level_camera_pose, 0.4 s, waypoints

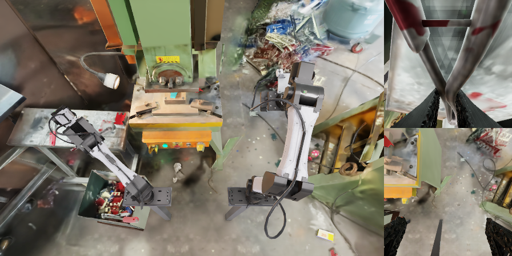R 297 663 466, 3 86 52, 100 -2 -1, 94. L -552 1060 535, 28 96 9, -42 4 91, 21. Camera 984, -2 88 48, 100 2 0
R574666366503586552600498499094 L362765384528596509458504591021

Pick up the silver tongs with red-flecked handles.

L363764376531595497494505600000
